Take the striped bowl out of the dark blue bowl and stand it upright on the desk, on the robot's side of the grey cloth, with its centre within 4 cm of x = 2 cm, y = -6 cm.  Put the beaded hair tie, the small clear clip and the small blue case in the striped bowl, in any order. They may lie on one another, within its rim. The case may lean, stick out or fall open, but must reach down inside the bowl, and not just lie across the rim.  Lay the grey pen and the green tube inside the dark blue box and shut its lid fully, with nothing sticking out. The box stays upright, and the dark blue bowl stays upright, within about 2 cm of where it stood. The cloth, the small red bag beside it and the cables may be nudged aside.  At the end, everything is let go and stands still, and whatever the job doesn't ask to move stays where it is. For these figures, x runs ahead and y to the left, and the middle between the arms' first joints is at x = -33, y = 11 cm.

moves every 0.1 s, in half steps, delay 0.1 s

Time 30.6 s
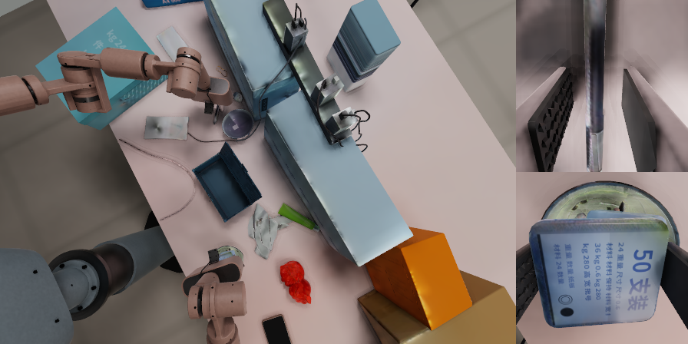C584 R467709199501600496595500531071e483655141 L457728335504600499402504518029e384646333

R500500500500500500514 L502500500500500498472
R500500500500500500512 L502500500500500500472
R500498500500500500505 L500502500500498500491
L500500498500500500491
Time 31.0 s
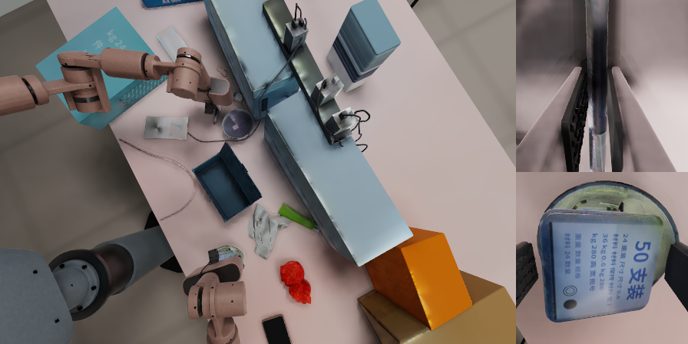C584 R467709199501600496595500531082e483654142 L458728335504600499402504518011e384646333

R500470500 L498500500500500500491
R500442502
R528426512503492495500
R558424520509484493500
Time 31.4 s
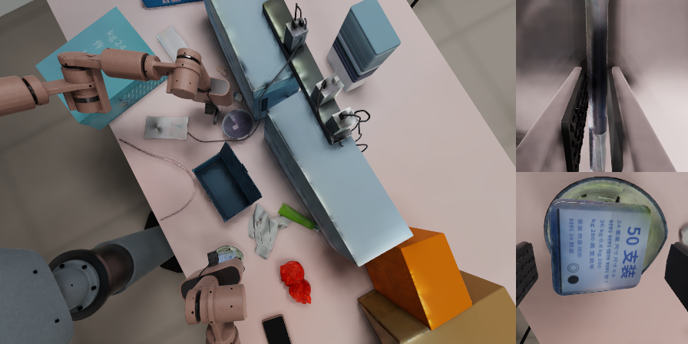C584 R469699199503600496594499534082e485650142 L458728335504600499402504518011e384647333

R589466527514476488500
R612508530516470483500
R618524529516470483500
R617526527516470483500
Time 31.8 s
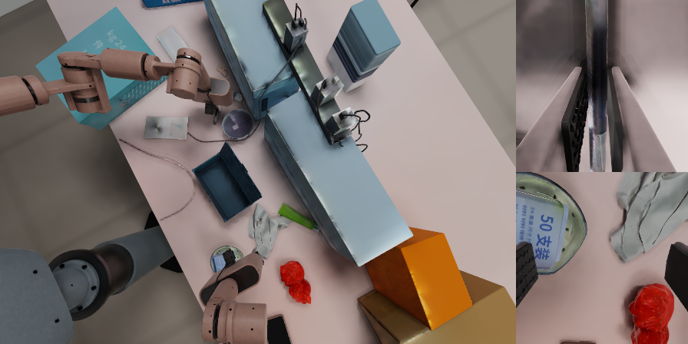C584 R490697206512599510583485554082e491644136 L458728335504600499402504518011e384647333

R617526527516470483500
R617526527518470483500
R615526527518470485500
R615528527516470485500
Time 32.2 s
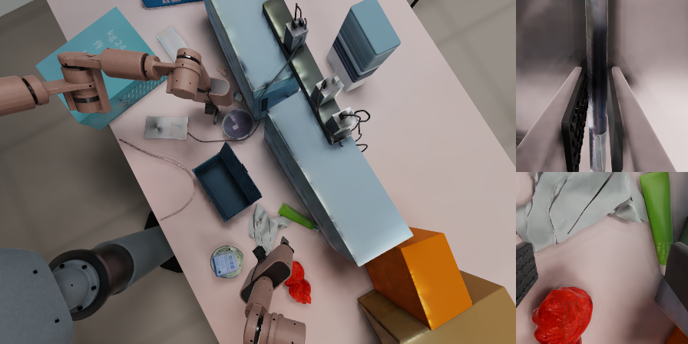C584 R514702213520594526564467570082e495644125 L458728335504600499402504518011e384647333

R605528523514474486500
R594522522514476488500
R569516516511482492500
R550512511509490495500
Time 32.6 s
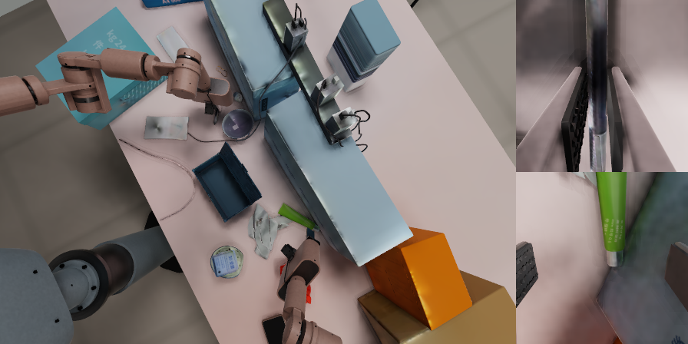C584 R534707217523590538546455577082e496645119 L458728335504600499402504518011e384647333

R525508506504496497500
R506502501
hold
hold
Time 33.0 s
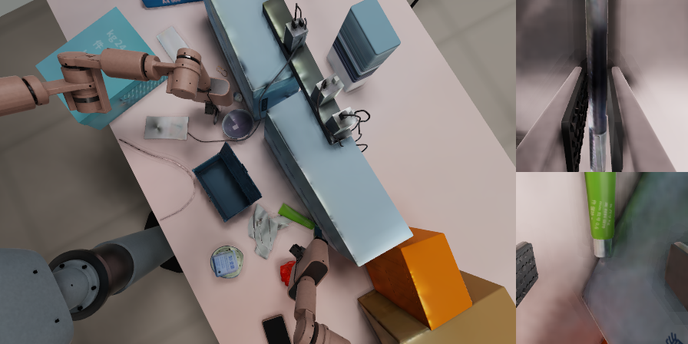C584 R538708218523588540543453577082e495646118 L458728335504600499402504518011e384647333

hold
R500500500500500500460 L499474492500494498491
R500500500500500500460 L494446485500488498491
R500498500500500500474 L490418475501484496491
R500500500500500500486 L489398469501480494491
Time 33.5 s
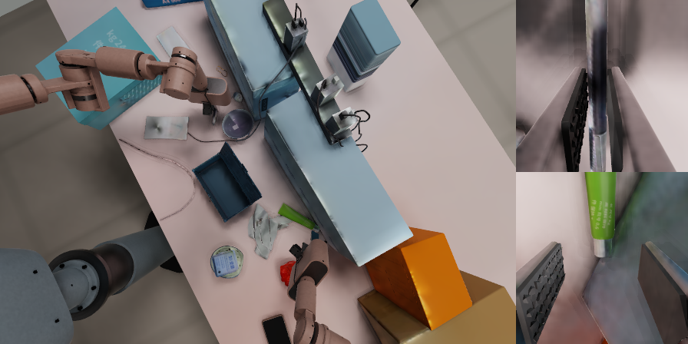C584 R537708218523589540544454577039e495646119 L456719331505600499401505509011e382646334

R502516510498498502494 L486402448501478494491
R505532519494494503500 L479414430503476493491
R506538525494494503500 L480436408503478491491e514528470
R504540526495496505500 L478456396501478494491e521536452
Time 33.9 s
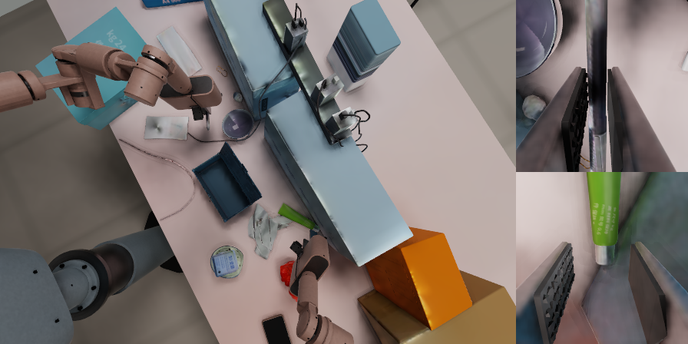C584 R538713221520590539542457580034e494646124 L452700318510599503401511488011e383647333

R504542524496498503500 L479472386499480494491
R506540523 L478478384501480494491
R507536519 L488484382501480494491
R504534516 L498486381499480494491
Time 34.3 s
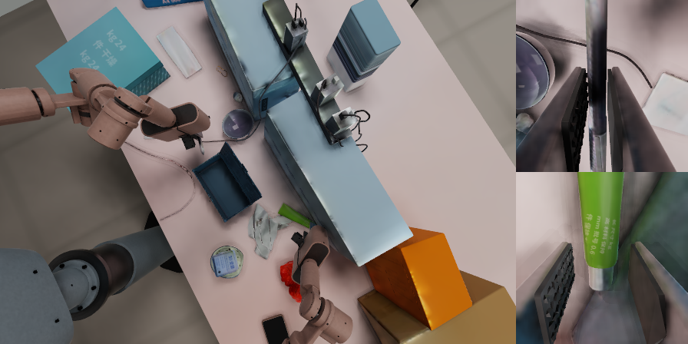C584 R540722225519591537542458581034e492647131 L448695295514599506406515470011e389653320

R504524512 L514492381499480494491
R501518508 L526498381501480494491e544514390
R501508504 L539504383501480494491e540506389
L547510386499480494491
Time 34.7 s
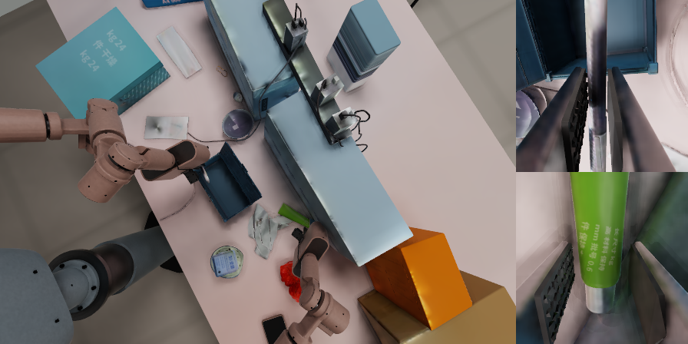C584 R540726227519591537542458581034e491648134 L452695272517598509413519455011e396656302

L545542412501484496491
L543572435502488498491
L530588471500494500491
L518594499
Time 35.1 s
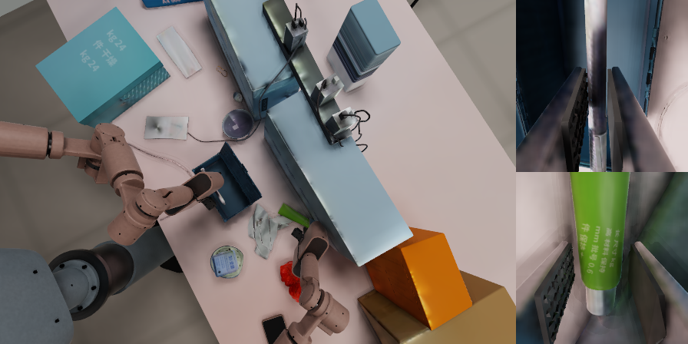C584 R540726227519591537542458581034e491648134 L462707257518598510418521447011e399658289

L513580508
L509566509e476532489
L505548507e480528485
L503532504
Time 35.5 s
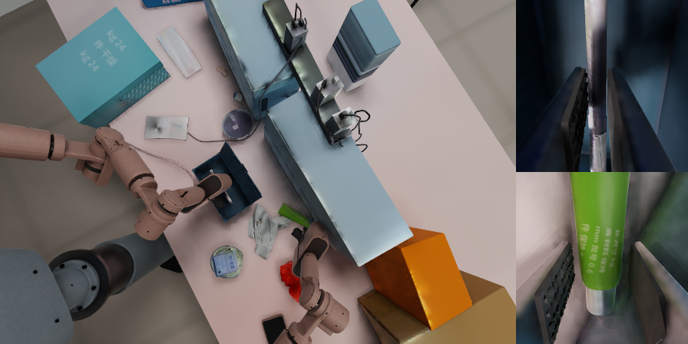C584 R540726227519591537542458581034e491648134 L463722260517598511418521447011e395663288

L502514500
L500504500
hold
hold
